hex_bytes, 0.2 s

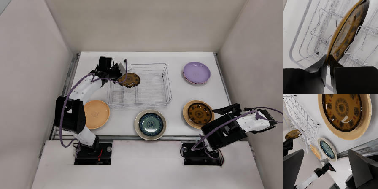R 401 791 310, -38 69 62, 30 72 -62, 87. L -137 781 585, 50 65 58, 50 33 -80, 4. Camera 940, 0 87 50, 100 0 0

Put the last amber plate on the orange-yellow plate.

8008008008008008000118ED76E74981D7FE811FFF
